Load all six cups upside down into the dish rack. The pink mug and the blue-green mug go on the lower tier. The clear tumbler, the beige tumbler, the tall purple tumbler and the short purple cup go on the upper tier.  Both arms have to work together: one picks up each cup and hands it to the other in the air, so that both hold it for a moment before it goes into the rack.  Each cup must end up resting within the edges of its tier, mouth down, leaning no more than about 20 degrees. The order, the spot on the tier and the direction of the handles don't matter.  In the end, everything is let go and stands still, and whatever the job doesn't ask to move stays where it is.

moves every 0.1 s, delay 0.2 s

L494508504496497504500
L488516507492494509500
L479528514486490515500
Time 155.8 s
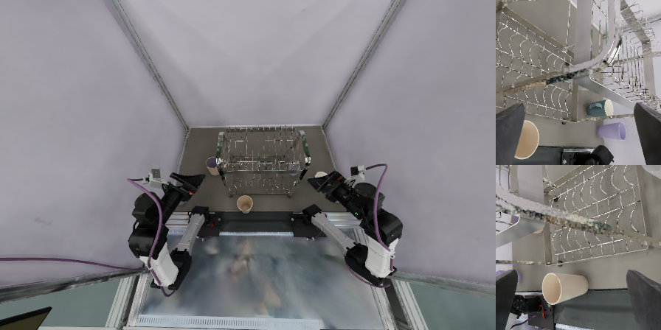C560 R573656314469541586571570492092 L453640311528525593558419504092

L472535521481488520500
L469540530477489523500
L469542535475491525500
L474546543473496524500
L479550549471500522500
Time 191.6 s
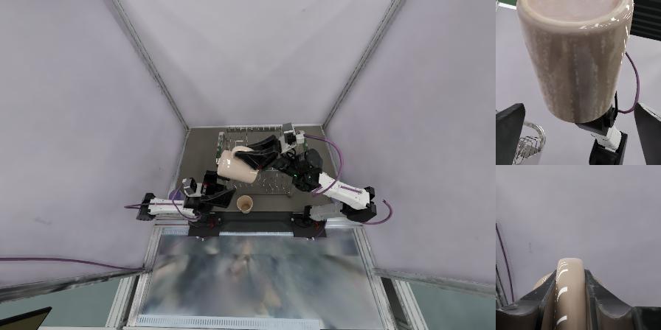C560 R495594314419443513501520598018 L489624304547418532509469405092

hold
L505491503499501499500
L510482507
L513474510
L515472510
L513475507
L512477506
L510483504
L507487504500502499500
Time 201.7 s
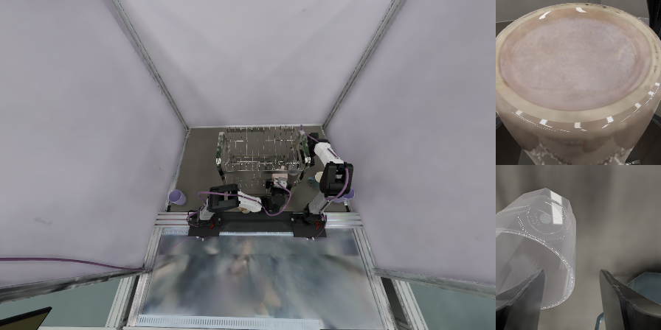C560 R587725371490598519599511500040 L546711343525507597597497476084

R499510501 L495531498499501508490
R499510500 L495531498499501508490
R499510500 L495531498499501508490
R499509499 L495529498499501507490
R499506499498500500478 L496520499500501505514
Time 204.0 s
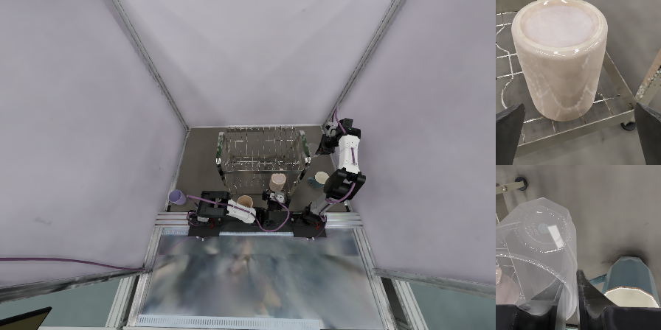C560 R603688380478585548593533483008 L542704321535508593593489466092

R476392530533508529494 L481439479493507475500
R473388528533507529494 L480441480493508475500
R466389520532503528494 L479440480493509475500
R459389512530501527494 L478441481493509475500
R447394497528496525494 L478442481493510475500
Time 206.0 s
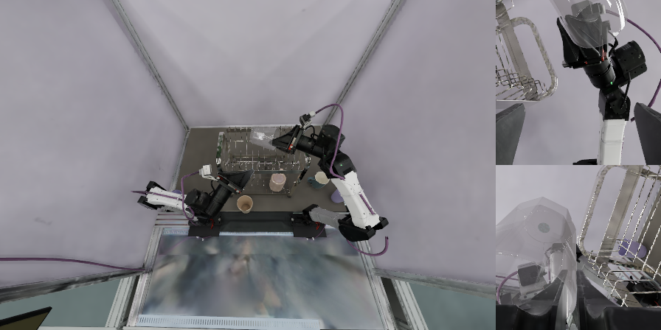C560 R519623339411502545518594531008 L502623314554471579508408461092

R490473480509498514494 L487472500502506487500
R501471493509502512494 L493478496502505491500
R507470500508504511494 L498483495502505495500
R508470501508504510494 L499485494502505496500
R508472499508503509494 L498485495502504496500
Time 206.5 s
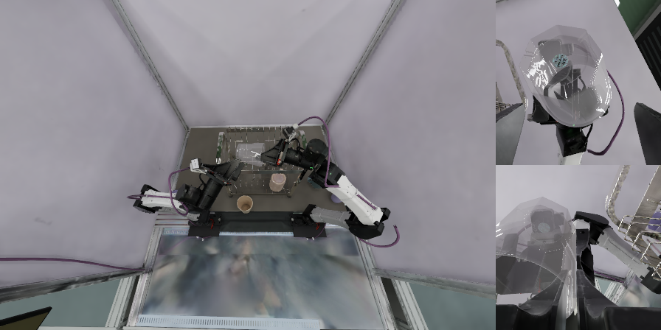C560 R510624328407496536509594533008 L495616317550464579495408462092

R508474499508503509494 L499486495502504496500
R508475498507502508494 L499488496502503497500
R506480498506501507494 L500492497502502499500
R503487499503500504494 L501497498
R500494501
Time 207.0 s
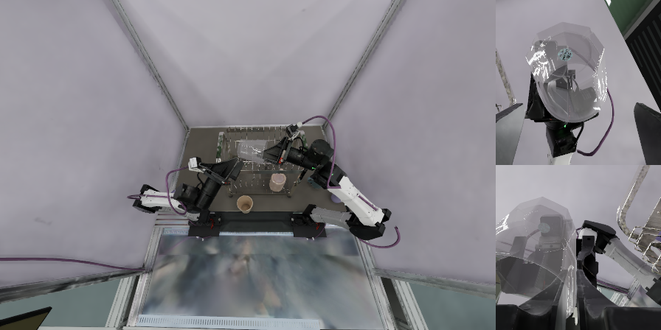C560 R512618328408488538503593538007 L495612316551461577489409461092

L501502500
R499501502
R499501501
hold
hold
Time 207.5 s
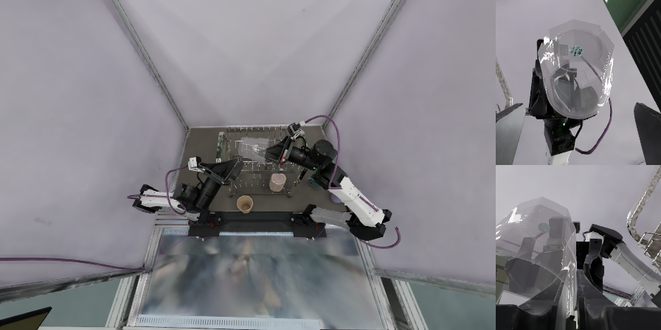C560 R512617328408486538502592539007 L495612316552461576490409460092

hold
hold
R500503499
R500503500
R500503500
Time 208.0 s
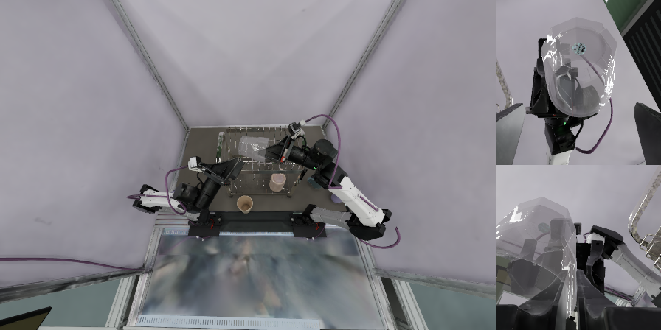C560 R512616328409485538501592539007 L495612316552461576490409460092

R500503500
hold
hold
hold
hold
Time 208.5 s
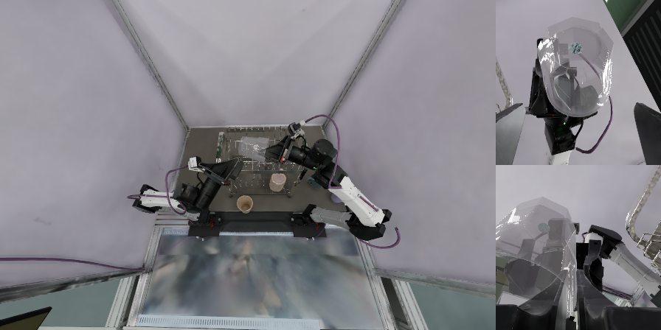C560 R512617329409486538502592539007 L495612316552461576490409460092

L505500505500501500500
L509498510500503501500
L514494518500503501500
L518487521500505500500
L523485520500506499500
L527487518500507500500
L524491512500507499500
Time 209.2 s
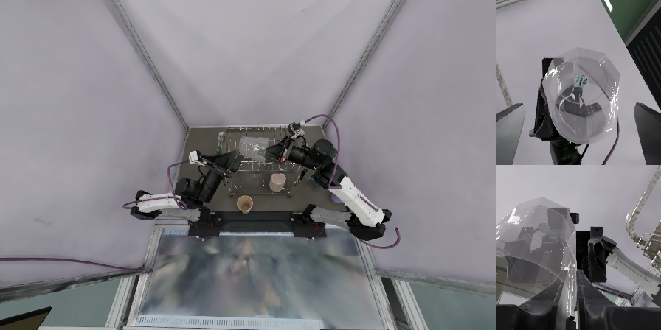C560 R512617329409486538502592539007 L496609325548461579493409459092

L517491508500506498500
L509491502500506497500
L504493499500505498500
L502494498500504498460
L501494497500503498460
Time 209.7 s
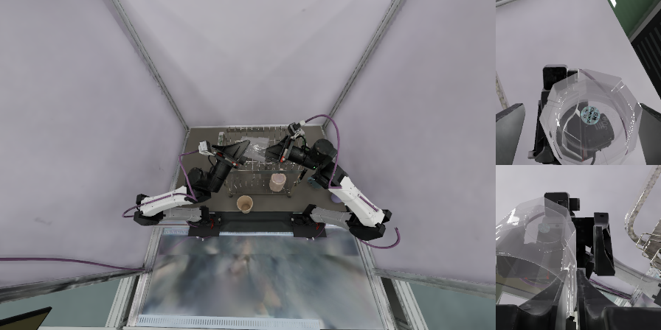C560 R512617329409487538502592538007 L503608330551463578494409460092

R499498499 L501497498500502498460
R500496498 L502499499499501499460
R500496498 L502499499499501499460
R500496499 L502499499500501499460
R500496499
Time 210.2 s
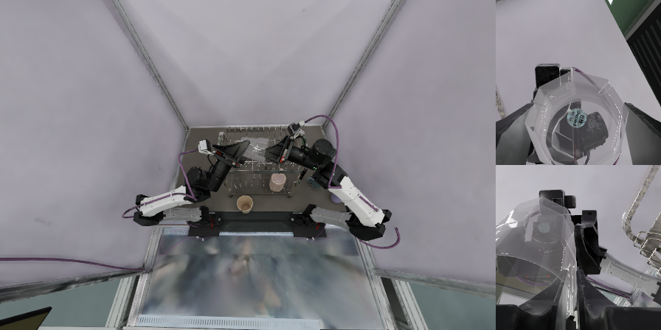C560 R512618329409488538503593537007 L503607330552461577492409460073

R500496500
R500497500
R500497500
R500497500 L499498499
R500497500 L499498499
R500497499 L499498499
R500497500
R500497500
R500497500
R500497500
R500497500
R500497500
R500497500501500501530
R500498500501500501530
R500500500501500500526
R499512501497500496500
R498514502496500495500 L499502501
R498514502496500495500 L499501501
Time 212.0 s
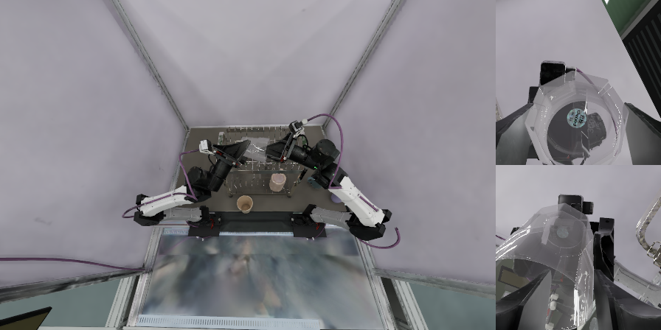C560 R512613328409480538498591542036 L504607330552461576489409461073

R499514502496500495500 L499502501
R511516495495498495500 L499501501
R524517489495496495500
R542516484496496495500
R553513481497496496500
R552513487497500494500 L505503503500499508490
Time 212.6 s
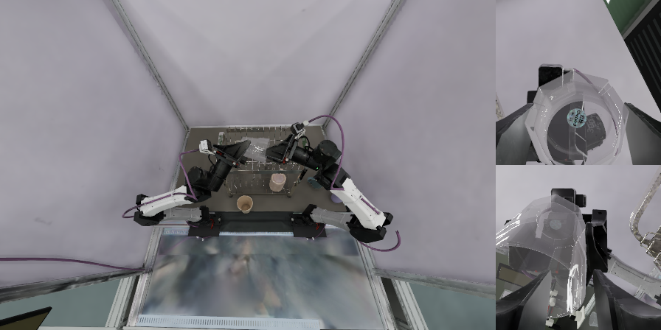C560 R518616327409484538500592540036 L504607330552461576491409460073

R545515494495502491500 L510506506501498515490
R539514507493508488500 L517506511503497524490
R537513521491513485500 L521503515505496530490
R542508529493518483500 L525505518505495534490
R546509535494521481500 L526509519505495537490
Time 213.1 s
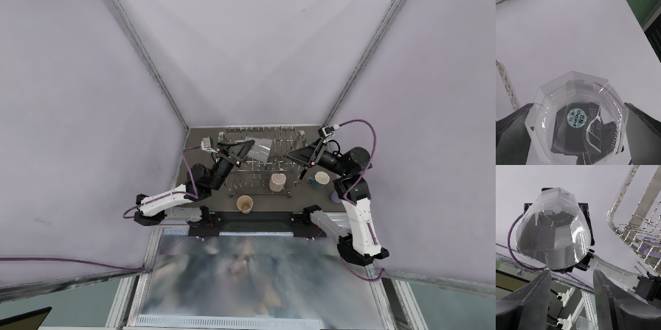C560 R540616328415490552513591540036 L507608333556469577508410458073

R553516541492523480500 L526514520505496539490
R558523543490524480500 L524516521505496540490
R563535539488523479500 L521517522506496540490
R565545533486522478500 L518518522506496540490
R563559522483518476500 L516520523506496540490
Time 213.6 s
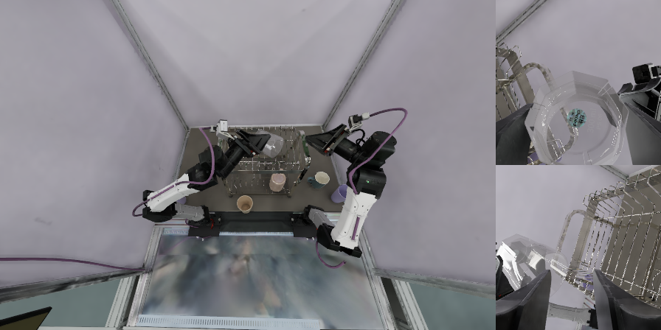C560 R563616346441509580546585525036 L519610340561490579547425454073

R560568514480515475500 L514521524506496540490
R555577503477512474510 L512524523506496540490
R552582495474509474510 L510527522506497540490
R549586486472506473507 L507532518506497539490
R547588479470504474500 L505534516507497538490
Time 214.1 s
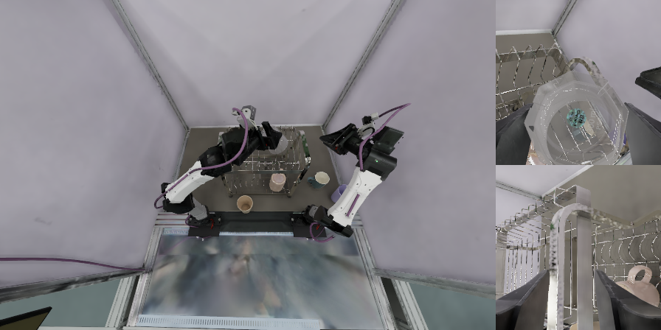C560 R586637354466539585570571495045 L528616349559513580576457451073

R547589474468502475500 L503534511506497534490
R548586470466501475500 L502531509507496530490
R550582466466499475500 L501525505506496522490
R551579463465498476500 L499520502505496516490
R552577459465498477500 L496508502504495508490
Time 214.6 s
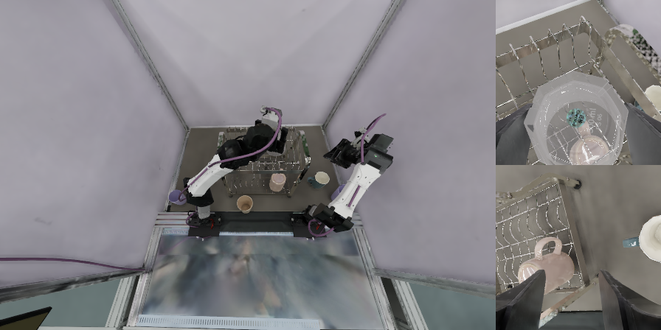C560 R602667348486573567586543472045 L533630353552531580585493447073

R553573457465497477500 L495502504503494504490
R552567458466496478500 L495500505503494502490
R552562459467496479500 L496499504502495501490
R542550465473496484500 L497497504502495500490
R533540469477497488500 L497497504502495500490
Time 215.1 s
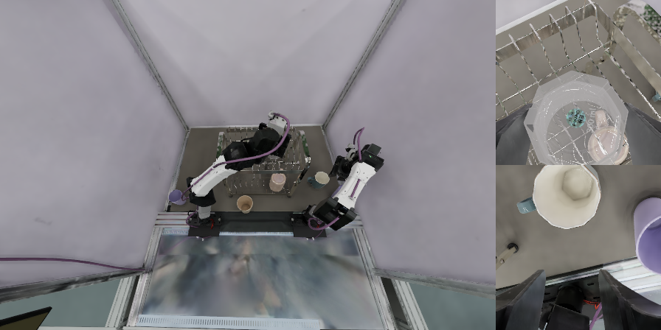C560 R618694334504595532593508464045 L533633352550534580585501447073

R522523479485498492500 L497496503502496499490
R514512486491499495500 L498496502502497499490
R508505490494499497500 L497495501
R504504491495500499500 L498496500
R501504491495500500500 L499496500
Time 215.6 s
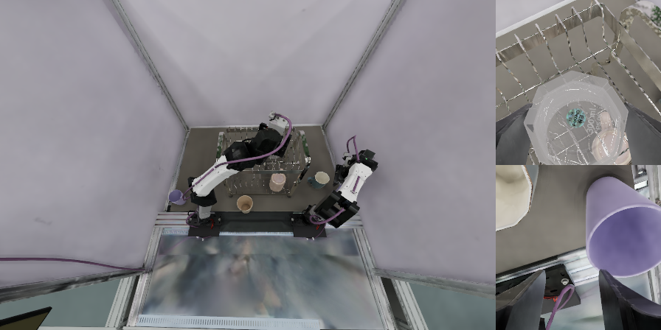C560 R626703329514597518594493466045 L532633353546533582587503450073

R499504491495500501500 L500496499
R499504491495500502500 L500497499
R498503493496500502500 L500497499
R498503494497500502500 L500497499
R497502496 L499497499
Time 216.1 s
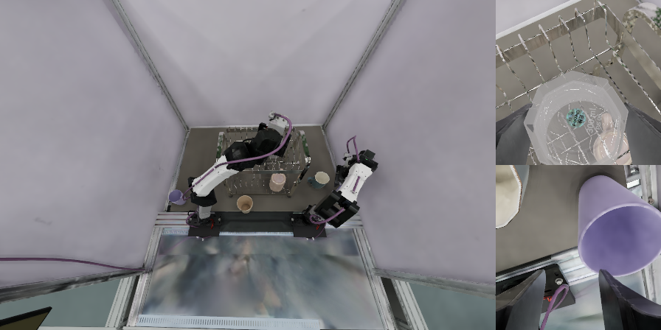C560 R627704328515598515594491466045 L533633354546533583587503451073

R497501498 L498497499
R498500499 L498497499
L498497499
L498497499
hold
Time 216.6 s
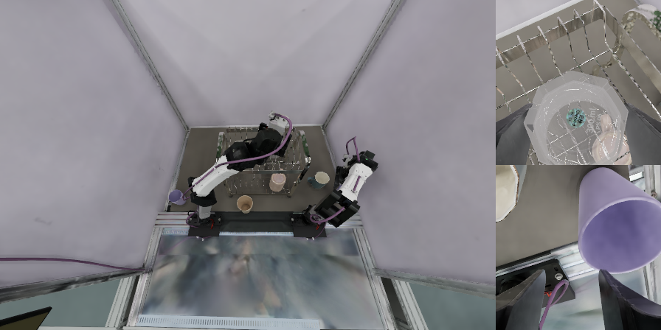C560 R626704326513598513594492467045 L533633354546532583587502451073

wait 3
R506506502 L502502499500500499490
R512514504502500499500 L502503499500500498490
R513522504 L502512499
R512528505 L502517498
R510527507503499498500 L502520498501500497490
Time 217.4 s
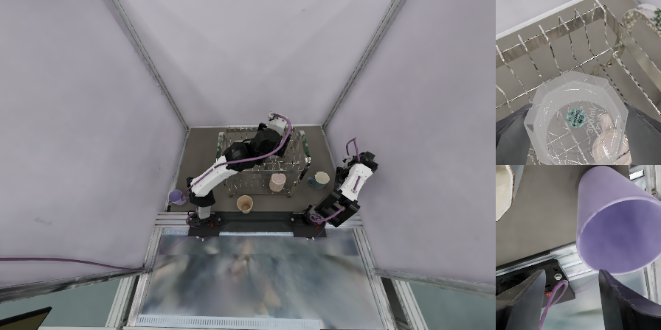C560 R627707325513598512594492466045 L532634353546533583587503451073

R510525507503499498500 L504517499501500496490
R509520507503499498500 L505513500501500496490
R508517506503499498500 L505511501501500497490
R507510506503499498477 L505506501
R506505507503500498477 L504506500
